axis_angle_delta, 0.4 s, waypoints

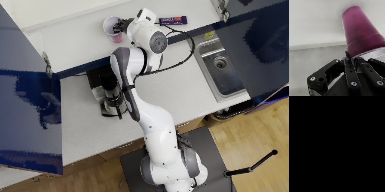R 629 69 760, 78 17 -60, -12 99 12, 8. Camera -46 209 1693, 32 -12 -94, -34 -94 0

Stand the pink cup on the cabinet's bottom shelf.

position: 0.4 0.3 0.1; rotation: 0.30 -0.76 -0.57 1.8; gripper: 0.0
